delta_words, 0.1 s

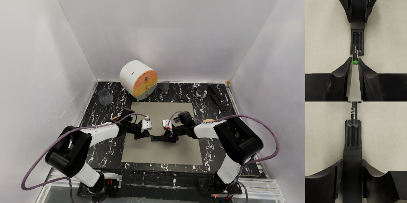R 54 793 341, -86 50 0, 0 0 100, 34. L -49 754 343, 84 55 3, 3 1 -100, 9. Camera 817, -2 78 62, 100 3 0

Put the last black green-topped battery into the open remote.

R right 0 close 16 L right 11 down 6 near 7 cw 1 tipright 2 close 9
